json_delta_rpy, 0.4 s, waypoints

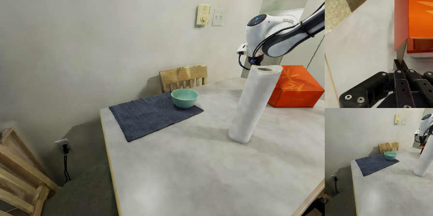R 704 -294 139, 10 -60 -79, -79 43 -43, 3. Camera 257 599 373, 77 -39 -51, -47 -88 -2

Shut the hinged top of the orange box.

{"arm": {"position": {"x": 10.3, "y": -0.2, "z": -49.2}, "rotation": {"roll": 6.1, "pitch": 9.6, "yaw": 0.1}, "grip": 0.00}}
